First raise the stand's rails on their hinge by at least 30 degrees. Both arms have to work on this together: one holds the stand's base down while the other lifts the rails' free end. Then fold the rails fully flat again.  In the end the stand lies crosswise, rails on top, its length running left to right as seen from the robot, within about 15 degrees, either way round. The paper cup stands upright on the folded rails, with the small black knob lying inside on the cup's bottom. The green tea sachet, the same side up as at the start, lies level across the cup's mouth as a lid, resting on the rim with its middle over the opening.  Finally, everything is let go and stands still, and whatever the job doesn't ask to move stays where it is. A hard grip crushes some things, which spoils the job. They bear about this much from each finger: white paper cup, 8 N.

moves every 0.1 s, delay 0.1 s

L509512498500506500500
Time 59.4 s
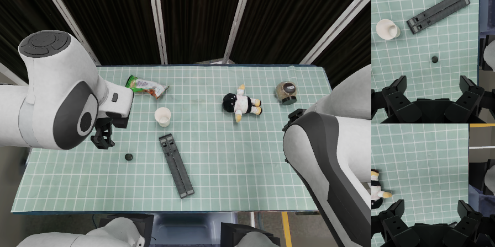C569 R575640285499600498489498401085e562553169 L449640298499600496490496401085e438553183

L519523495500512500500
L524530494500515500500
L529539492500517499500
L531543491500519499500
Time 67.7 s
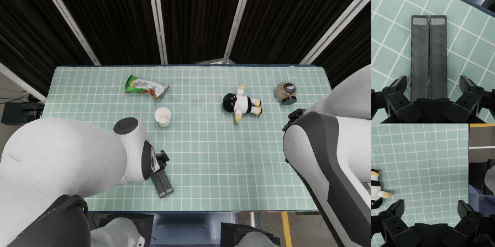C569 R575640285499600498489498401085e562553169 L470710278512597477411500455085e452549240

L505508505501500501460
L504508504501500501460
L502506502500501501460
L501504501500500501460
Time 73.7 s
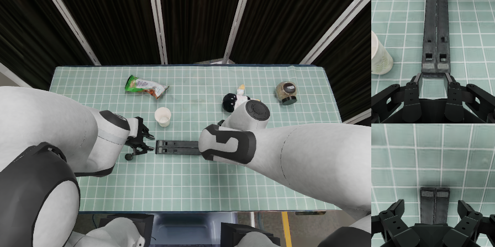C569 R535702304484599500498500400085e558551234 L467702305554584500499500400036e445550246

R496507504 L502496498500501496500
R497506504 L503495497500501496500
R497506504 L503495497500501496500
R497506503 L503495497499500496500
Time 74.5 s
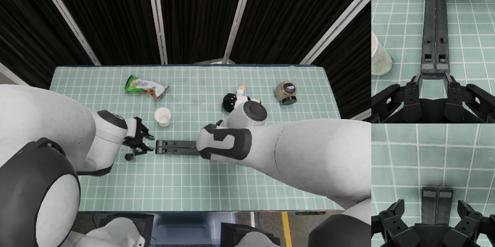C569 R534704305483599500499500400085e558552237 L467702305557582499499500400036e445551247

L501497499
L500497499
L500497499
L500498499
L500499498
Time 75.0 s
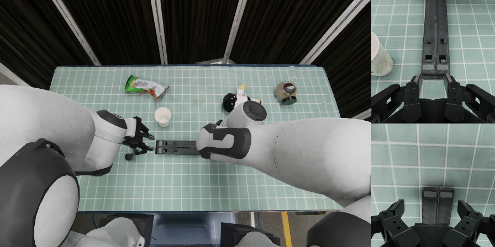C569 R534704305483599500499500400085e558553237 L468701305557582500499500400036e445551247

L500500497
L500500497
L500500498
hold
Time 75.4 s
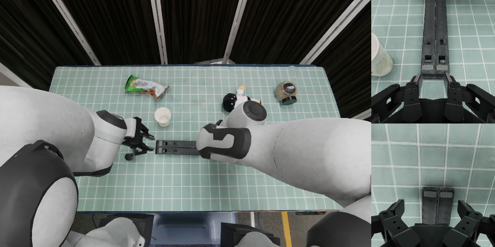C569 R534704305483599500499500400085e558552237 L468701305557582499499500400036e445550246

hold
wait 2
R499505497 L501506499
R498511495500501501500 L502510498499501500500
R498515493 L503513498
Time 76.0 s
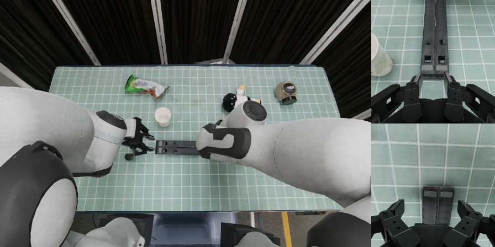C569 R533704305483598501499501400085e557553237 L468701304558582500499500400036e445550246

R499518493500501500500 L504515498
R501519494 L504516498499503501500
R502517496 L504517499
R503515498 L504518501
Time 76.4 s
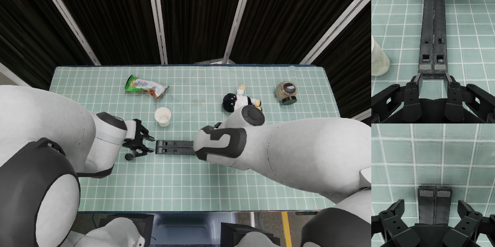C569 R532707303482598502498501400085e557554239 L468703303558582499499500400036e445551248

R503513499 L504517502
R503511500 L504516504
R503509500499501500485 L504515505
R503508501499501500485 L504514505
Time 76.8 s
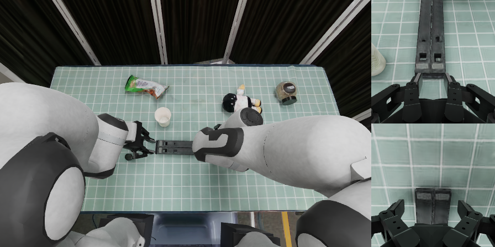C569 R532708302483598501498501400082e556554241 L468705302558582499498500400036e446552250

R503507501499500500488 L503513505
R503507502 L503512505
R503507502 L503511505
R502506502 L503510505
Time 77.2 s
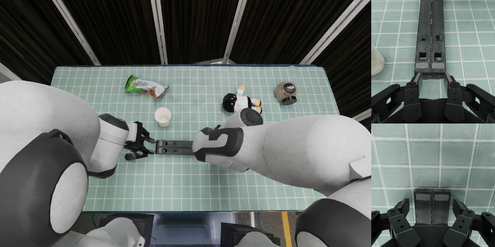C569 R532709302483598501497501400070e556555241 L468706302558582499498500400036e446552251

R501505502 L503510505
R500503503 L503510505
R499501502 L503509504
L501507503
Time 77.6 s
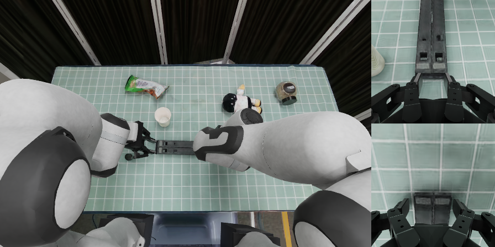C569 R533711303482598501497500400070e556555243 L469707303558582498497500400036e447553252

L500505502
L499502501
hold
hold
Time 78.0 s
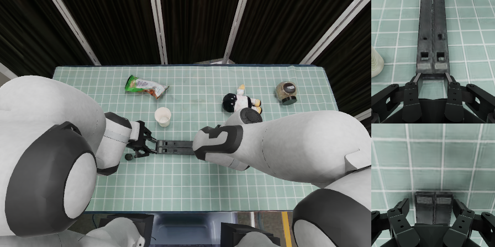C569 R532711303482598501498500400070e556556243 L469708304558582497496499400036e447554254

hold
hold
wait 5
R501499499500501500460 L499500499
R501499499500501500460 L500499499
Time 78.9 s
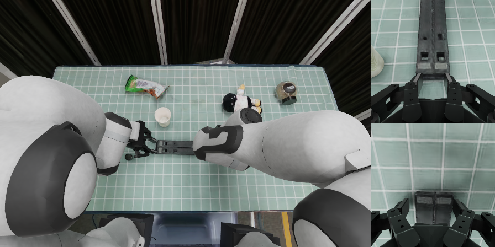C569 R532711303482598501498500400067e556556243 L469708304557582497496499400036e447554254

R501499499500501500460 L500500499
R501499499500501500460 L501501499
R501493499500501497460 L502502498
R501488500500501494460 L503502498
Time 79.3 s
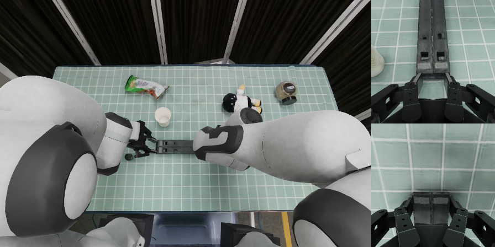C569 R533710303483599501498500400056e556555242 L469708304557582498497500400036e447554254

R500477500500501489460 L503502498
R498467498500501485490 L502502497
R494456497500501482490 L502502497
R491450496500502480490 L502502497
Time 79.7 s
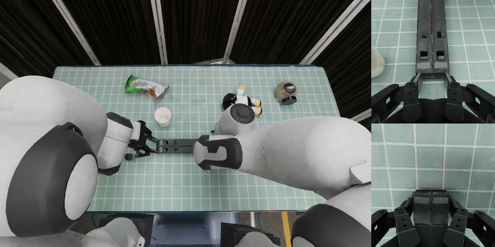C569 R533704304497600501499500400056e555553236 L470708304557582499497500400036e448554254

R487447496500502478490 L502502497
R484446497500501477490 L502502497
R485458499500500483490 L501502497
R483461500500500484490 L501502497
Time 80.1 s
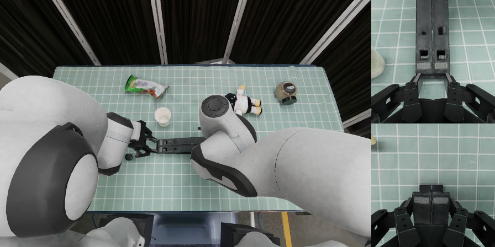C569 R530691303519598501498501400056e556549227 L470708304557582498497500400036e448554254

R483466500500500485490 L501502497
R483468501500500485490 L501502497
R486475501500500489490 L501502497
R486478501500500490490 L501502497
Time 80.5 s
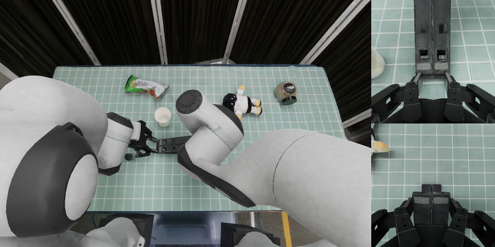C569 R527683303532595501498501400056e555548224 L470708304557582498497500400036e448554254

R486481501500500491490 L501502497
R486481501500500491490 L501502497
R487483502499500492490 L501502497
R488485502499500492490 L501502497
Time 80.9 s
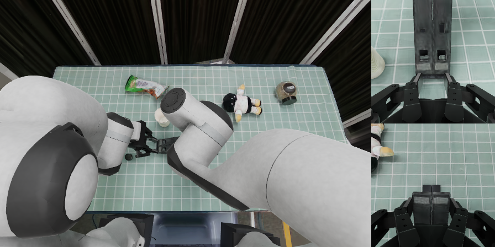C569 R524678302539592501498502400056e554548223 L470708304557582498497500400036e448554254

R489487502499500493490 L501502497
R489488502499500493490 L501502497
R489488502499500493490 L501502497
R490489502499499494490 L501502497
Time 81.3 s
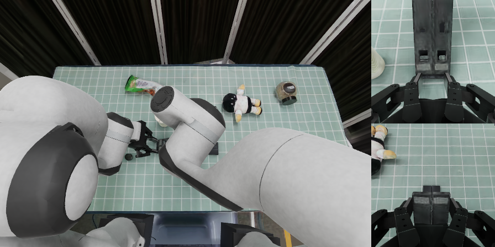C569 R523676302543590501497502400056e553548223 L470708304557582498497500400036e448554254

R491492502499499495490 L500502497
R493494502499499496490 L500502497
R494495502499500497490 L500502497
R494496502 L500502497
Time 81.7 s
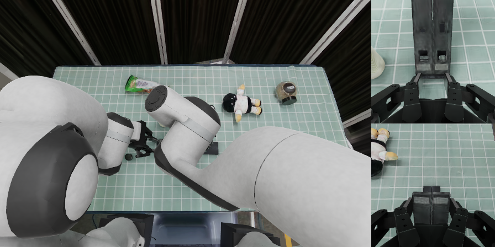C569 R522675303545589501498502400056e552549224 L470708304557582498497500400036e448554254

R494496502 L500502497
R495497501 L500502497
R496498501 L500502497
R497500501 L500502497
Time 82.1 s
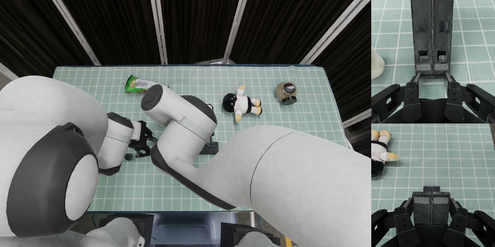C569 R521673303547588500498501400056e551549224 L470708304557582498497500400036e448554254

R498501501 L500502497
R498502500 L500502497
R499502500 L500502497
R499502500 L500502497
R499502500 L500502497
R499502500 L500502497
R499502500 L500502497
R499502500 L500502497
R499502500 L500502497
R506513500500500508490 L496491498
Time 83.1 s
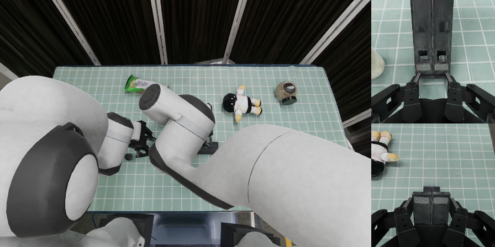C569 R521673303548588500498501400056e551549225 L470708304557582498497500400036e448554254

R514525500500500514490 L491479500
R519536500501500520490 L491469499
R523541497501500523490 L493460499
R525539494500499522490 L496463498
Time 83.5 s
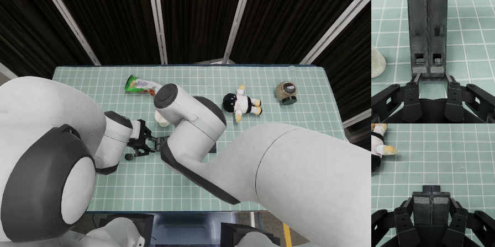C569 R524682305534594500497501400056e553549226 L469706305555583497495499400036e447553252

R525537491500499521490 L497469497501498497500
R522535491500498520490 L497477495501498497500
R519535491500498519490 L497482494500499497500
R516534492501497518490 L497484494
